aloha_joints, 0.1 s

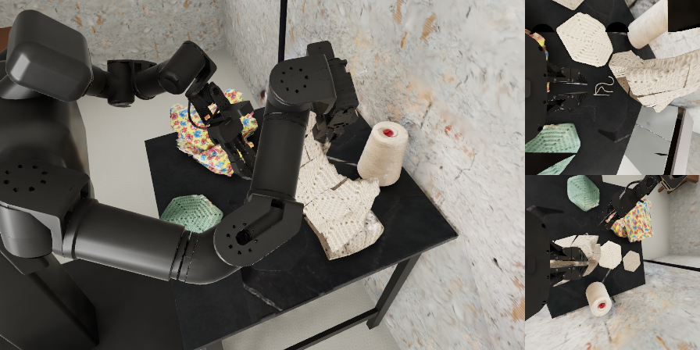R joints -77 -31 55 -94 7 68 88, 578 -88 272, 19 39 -90, 97 -19 12, 9. L joints -31 34 -31 -126 38 86 -16, 429 32 75, 31 -50 -81, -83 -55 3, 21. Camera 194 -668 924, 23 61 -76, 93 -36 0
[-0.546, 0.586, -0.543, -2.205, 0.671, 1.505, -0.273, 0.19, -1.335, -0.545, 0.957, -1.640, 0.122, 1.182, 1.543, 0.08]

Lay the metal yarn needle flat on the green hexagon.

[-0.694, 0.464, -0.737, -2.026, 0.675, 1.466, -0.210, 0.18, -1.335, -0.545, 0.957, -1.640, 0.122, 1.182, 1.543, 0.00]
